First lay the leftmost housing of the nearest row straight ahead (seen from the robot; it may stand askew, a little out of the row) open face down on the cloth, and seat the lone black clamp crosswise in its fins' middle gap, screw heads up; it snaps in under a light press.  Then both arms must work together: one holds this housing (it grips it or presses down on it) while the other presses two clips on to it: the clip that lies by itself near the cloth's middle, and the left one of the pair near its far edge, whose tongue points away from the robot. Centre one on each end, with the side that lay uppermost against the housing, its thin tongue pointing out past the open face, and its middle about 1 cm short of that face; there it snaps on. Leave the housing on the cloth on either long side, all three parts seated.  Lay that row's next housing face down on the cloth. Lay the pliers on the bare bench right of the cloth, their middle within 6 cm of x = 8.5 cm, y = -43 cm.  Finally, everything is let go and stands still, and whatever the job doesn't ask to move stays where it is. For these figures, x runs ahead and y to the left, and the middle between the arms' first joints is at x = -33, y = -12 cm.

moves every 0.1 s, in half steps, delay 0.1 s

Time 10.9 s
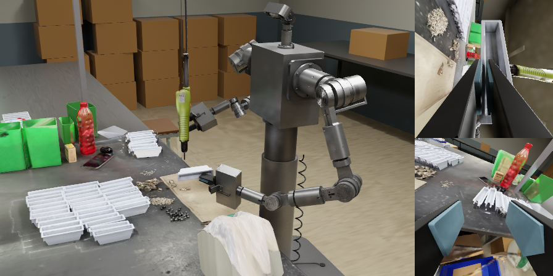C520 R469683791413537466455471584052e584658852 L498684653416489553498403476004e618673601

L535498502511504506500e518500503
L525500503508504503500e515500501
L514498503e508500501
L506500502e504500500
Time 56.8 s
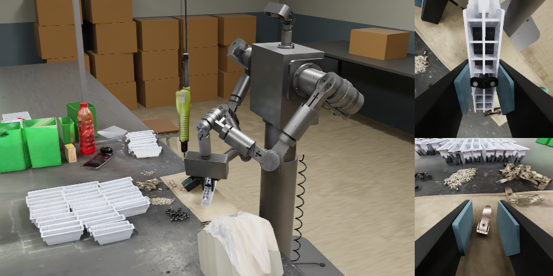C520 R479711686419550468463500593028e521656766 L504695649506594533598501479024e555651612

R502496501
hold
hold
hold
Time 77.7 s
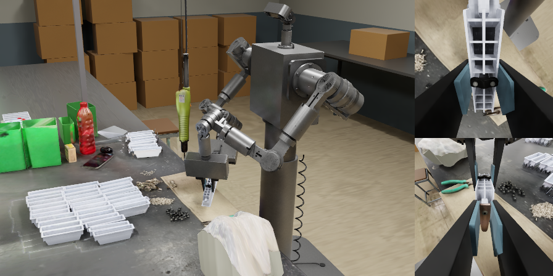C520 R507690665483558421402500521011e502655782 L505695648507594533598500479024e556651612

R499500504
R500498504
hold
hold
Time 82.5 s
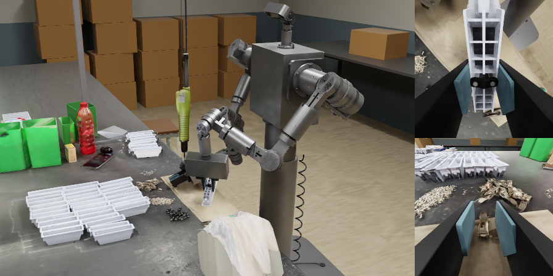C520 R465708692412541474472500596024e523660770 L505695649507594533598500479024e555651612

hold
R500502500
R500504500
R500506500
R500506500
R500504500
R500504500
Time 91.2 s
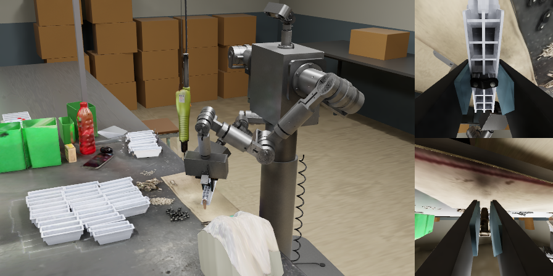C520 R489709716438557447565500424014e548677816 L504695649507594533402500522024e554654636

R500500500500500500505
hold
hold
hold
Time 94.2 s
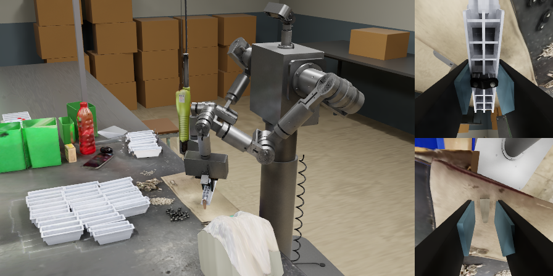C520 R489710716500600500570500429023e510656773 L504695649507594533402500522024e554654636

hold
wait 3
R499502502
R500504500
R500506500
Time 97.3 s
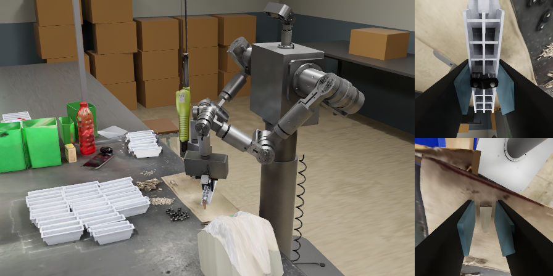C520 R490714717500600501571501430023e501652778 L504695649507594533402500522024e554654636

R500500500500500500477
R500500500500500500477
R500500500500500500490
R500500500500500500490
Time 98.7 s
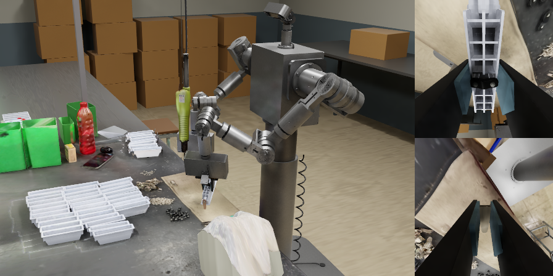C520 R490704717500600500599500485011e493644778 L504695649507594533402500522024e554654636

R496498500499406502490
R497498501499406502490
R497500501502408501490
R497500501502408501490e496494499
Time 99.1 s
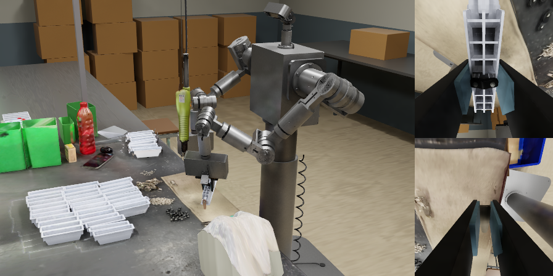C520 R490704717500600500582500557011e489639779 L504695649507594533402500522024e554654636

R497500501500406500490e499500502
R502500501500406500490
R500500500500406500490
R497500501500406500490
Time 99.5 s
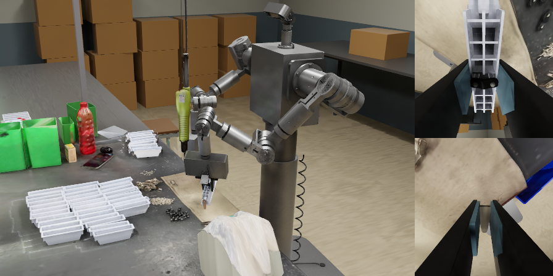C520 R490704718500600500520500598011e488637779 L504695649507594533402500522024e554654636

R497500501500406500490e500500500
R497500501500406500490e504508500
R503500499500408500490
R500500500500450500490
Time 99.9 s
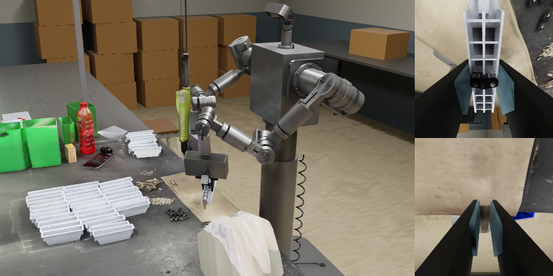C520 R489704718500600500447500585011e487636780 L504695649507594533402500522024e554654636

R497500501500492500490
hold
hold
hold
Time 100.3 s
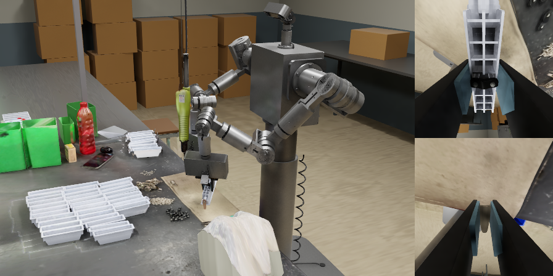C520 R489704717501600500437501577011e486635780 L504695649507594533402500522024e554654636

R500502496499500502490e502502501
R495508483493496506490e504508501
R491512467485490512490e509518505
R490514453479486516490e512526509
R493514440473484520490e515530510
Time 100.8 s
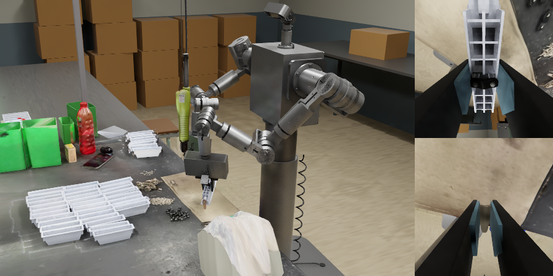C520 R487705712494599491433503574011e488638780 L504695649507594533402500522024e554654636

R500508432470480523490e519536511
R509498424466474524490e523540513
R522488418464470523490e525540513
R536476420464470523490e527538512
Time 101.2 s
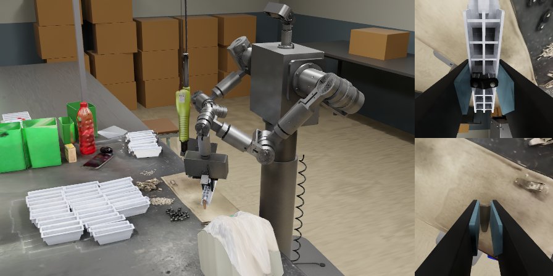C520 R487705695480591463420506559011e492645783 L504695649507594533402500522024e554654636

R548464422464468523490e529538513
R558458430464468523490e529536515
R563452440464472521490e527532514
R564454455470474517490e525528513
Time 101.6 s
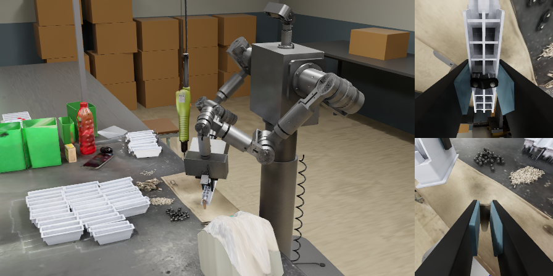C520 R498696677477572434407504537011e498653785 L504695649507594533402500522024e554654636

R557458466476478512490e520522510
R544466478483484511490e515516506
R526482488491490507490e509510503
R510496497e503504503
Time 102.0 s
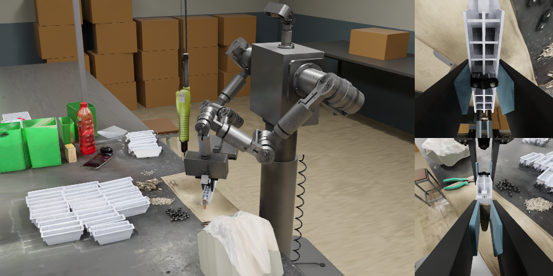C520 R509687671482558420402500522011e502657787 L504695649507594533402500522024e554654636

hold
hold
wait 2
R496500499e500500500
R492502499499502497490e501502503
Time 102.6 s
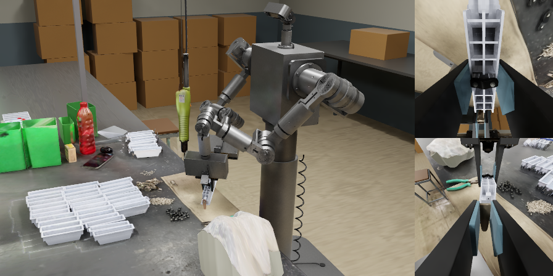C520 R510687670483557419402499521011e502658788 L504695649507594533402500522024e554654636

R492502499e501502503
R496502500e500500500
hold
hold
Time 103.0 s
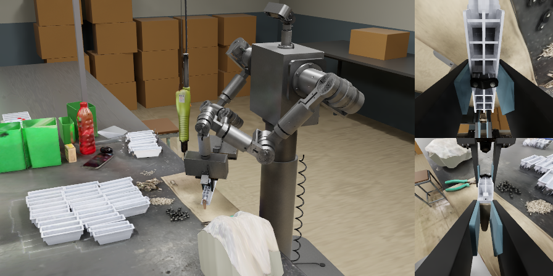C520 R508687670483556419402500521011e502658788 L504695649507594533402500522024e554654636

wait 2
R499500497
R500502496
R498502495
R498502495
R500500496
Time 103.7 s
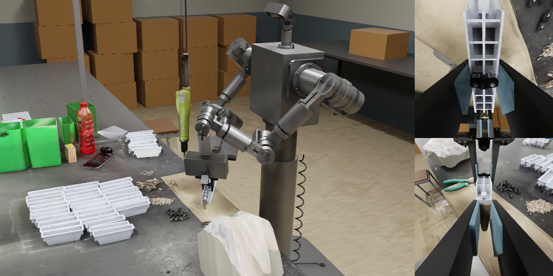C520 R508688670482557420402500522011e502658788 L504695649507594533402500522024e554654636

R498502495
R500502496
R500502496
R498500495
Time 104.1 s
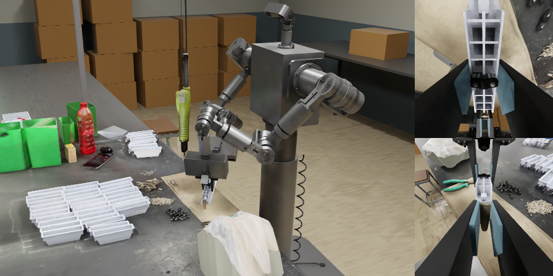C520 R507688669482557420402500522011e502658787 L504695649507594533402500522024e554654636

R498500495499502502490
R500502496
R500502496
R498502495e491490495
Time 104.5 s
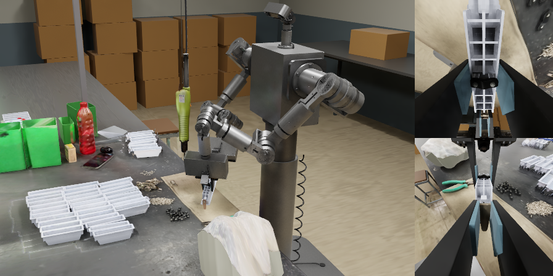C520 R507688668481556419402500522011e503658786 L503695649507594533402500522024e554654636

R500502496e491490495
R500502496
R500502496
R498500495
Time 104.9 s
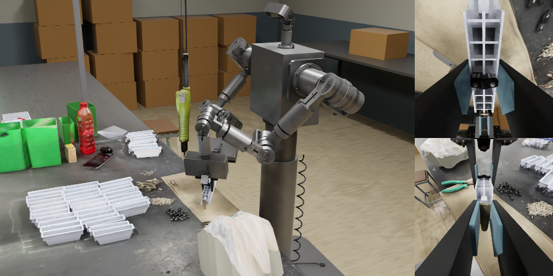C520 R507689667481556419403500522011e502657785 L503695649507594533402500522024e554654636

R498502495
R500502496
R498502495
R500502496
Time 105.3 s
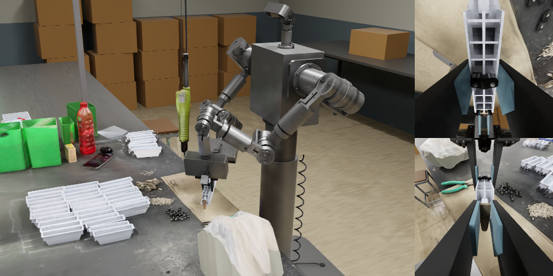C520 R507689666482556419402499522011e502656785 L503695649507594533402500522024e554654636

R499502497
R498502495
R498502495
R500500500
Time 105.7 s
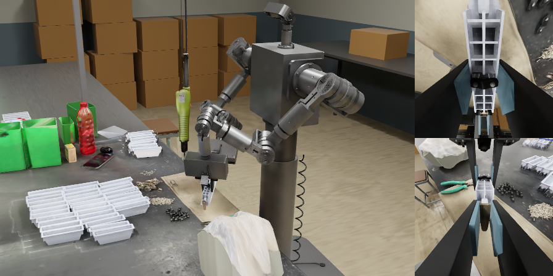C520 R507689665482556419402499522011e502656784 L503695648507594533402500521024e554654636

R500500500
R500500500
R501498503
R500498504
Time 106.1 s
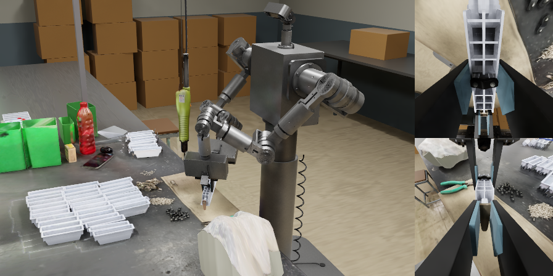C520 R507689665481556419402499522011e502656784 L503695648507594533402500521024e554654636

hold
R499500502
R501500503
R501498503
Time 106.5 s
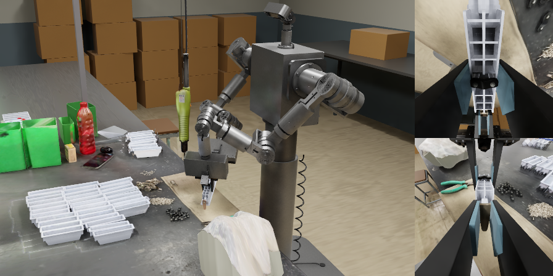C520 R507689666481556419402499522011e502656784 L503695649507594533402500522024e554654636

hold
hold
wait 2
R500500500500500500540
R500500500500500500540
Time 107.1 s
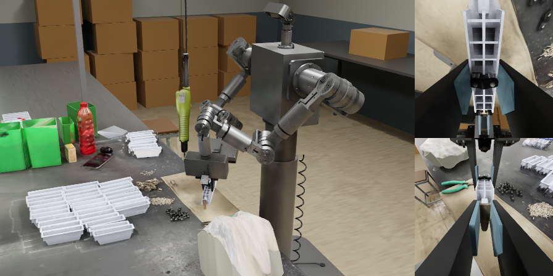C520 R507689666482556419402500522017e502656784 L504695649508594533402500522024e554654636

R500500500500500500535
R500500500500500500516
hold
hold
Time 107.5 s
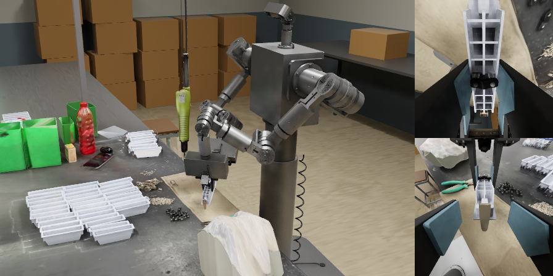C520 R507689666482556419402500522057e502656785 L504695649508594533402500522024e554654636

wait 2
R503486516
R506470530
R507466533
R507466533
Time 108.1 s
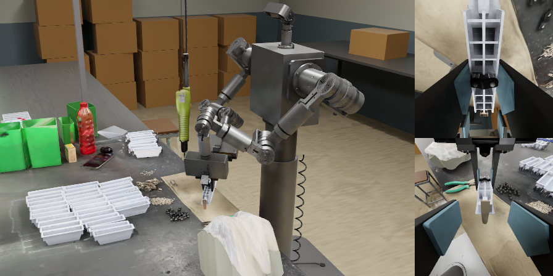C520 R508685670482556419402500522057e501656787 L504695649508594533402500522024e554654636

R504482518
R501496503
hold
hold
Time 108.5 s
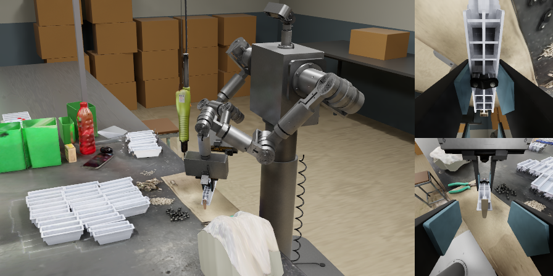C520 R509681674482556419402500522057e500656789 L504695649508594533402500522024e554654636

R495500502500504496500e502502501
R480500508501514479500e505506504
R467504515505528459500e509510503
R461506524504536442500e515514506
R470508529504538431500e518518509
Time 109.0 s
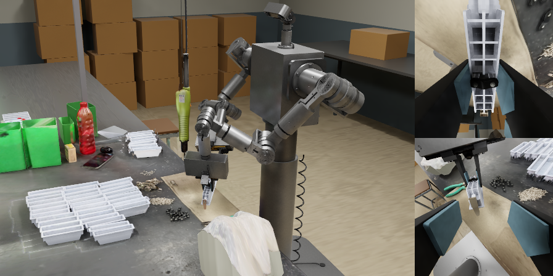C520 R503682677483562424410521537057e501657790 L504695649508594533402500522024e554654636

R484510532504538427500e521520506
R499506532504534427500e523520506
R507500528503528435500e519516505
R512496519500520449500e518514504
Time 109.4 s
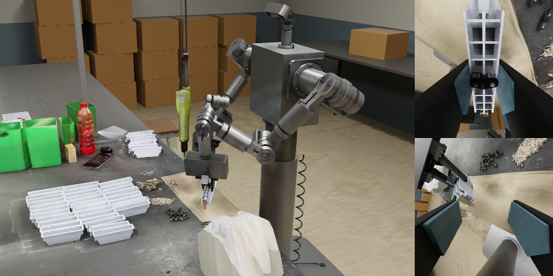C520 R501684684500570429446560559057e505661791 L504695649508594533402500522024e554654636

R508496512500510470500e512508502
R503498503500504489500e504502500
hold
hold
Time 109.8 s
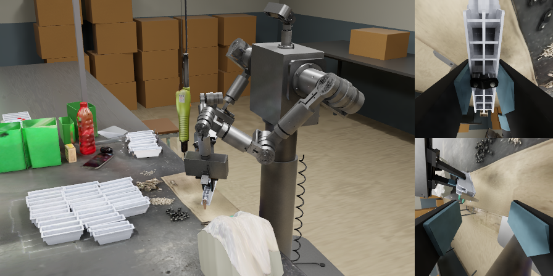C520 R502684686508570429463569563057e507663792 L504695649508594533402500522024e554654636

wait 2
L494502498499500502490e501502496
L481504495500502513490e507508486
L463506491500504523490e514514473
L452508491500508530490e519518460
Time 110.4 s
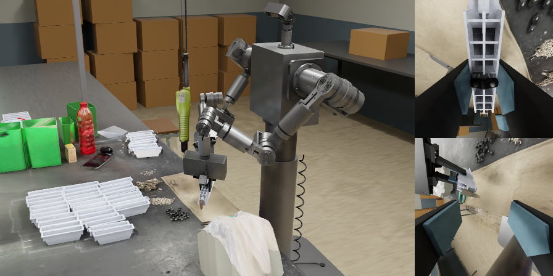C520 R502684686508570429463569563057e507663792 L500695648501594533403493523024e555655634

L448504496499514536490e525522450
L451500505500518540490e532524442
L462498522502520541490e538524437
L478496537507524539490e541522436
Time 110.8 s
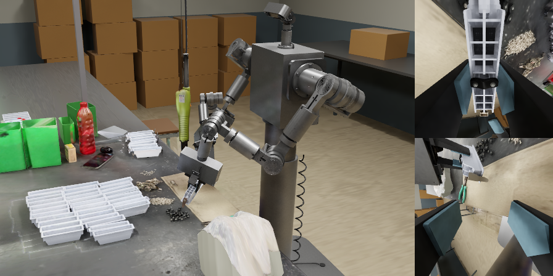C520 R502684686508570429463569563057e507663792 L488695650477590536413464533024e561659623

L496496552511528534490e542516439
L514494561512528530490e541512443
L531492567514526525490e541510447
L542496565515524518490e536506454
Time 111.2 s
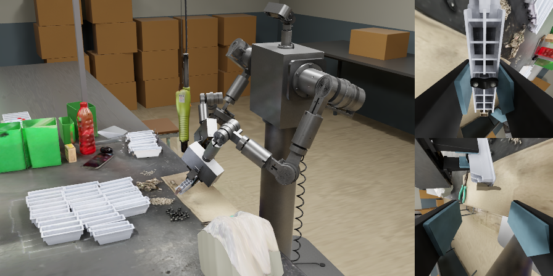C520 R502684686508570429463569563057e507663792 L488692663463578550434440544024e570663610

L544496555513520511490e531502462
L539498540511516506490e523500472
L523498524507508505490e514502484
L510500508e507502494
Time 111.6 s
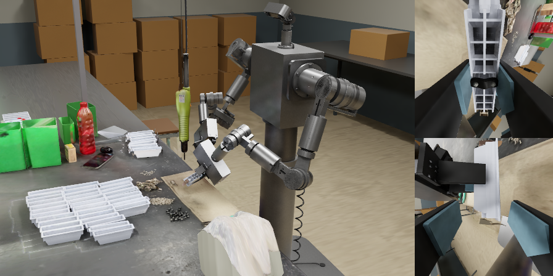C520 R502684686508570429463569563058e507663792 L496691674464569563446430546024e576664603

hold
hold
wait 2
R501514485e503498491
R500542460e512498474
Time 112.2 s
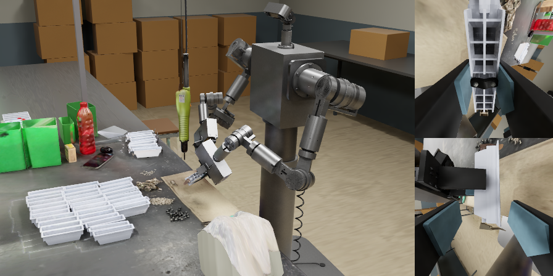C520 R502684685508570429464569563058e507663791 L497691675464569563447429547024e576664602

R501548458e515498471
R503522480e508498484
R501504496
hold
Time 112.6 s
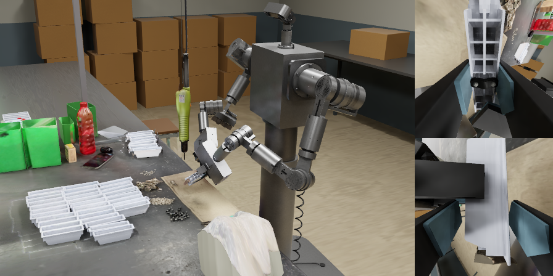C520 R502691679508569429464569563058e509663788 L497691675464569563447429547024e576664602

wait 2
R500500500502500501495
R500500500502500501495
R500500500500500500491
R500500500500500500491
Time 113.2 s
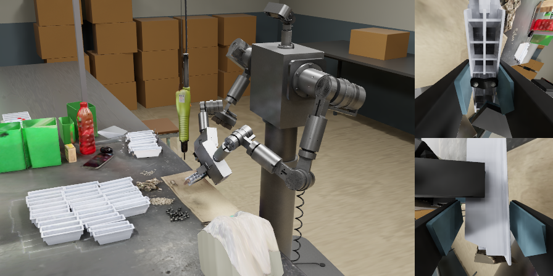C520 R502691679508570429464569563052e509663788 L497691675464569563447429547024e576664602

R500500500501500498491
R500500500500500500491
R500500500500500500491
R500500500501500498491
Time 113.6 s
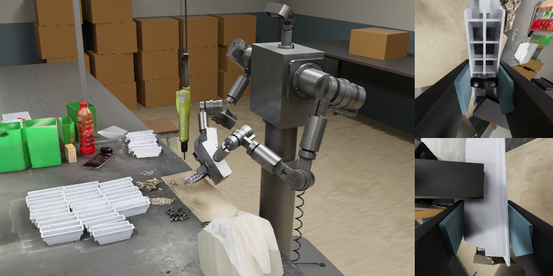C520 R502691679508570429464568563040e509663788 L497691675464569563446429547024e576664602

R500500500500500500491
R500500500500500500495
R502500501500500500495
R500500500500500500495
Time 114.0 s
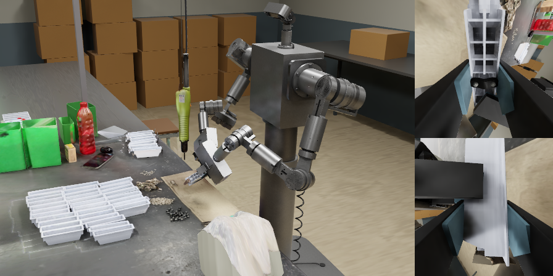C520 R502691679508570429464568563039e509663788 L497691675464569563446429546024e576664602

R500500500500500500505
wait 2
L500500500500500500516
L500500500500500500516
L500500500500500500508
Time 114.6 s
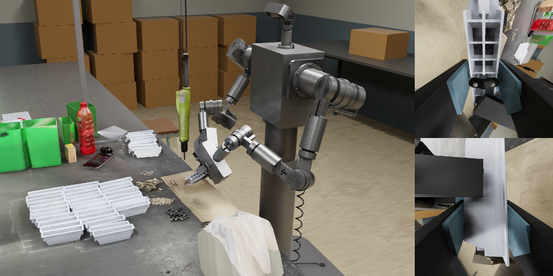C520 R502691679509570429464568563039e509663788 L497691675464569563447429546035e576664602

hold
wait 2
L506484479
L511466459
L505462453
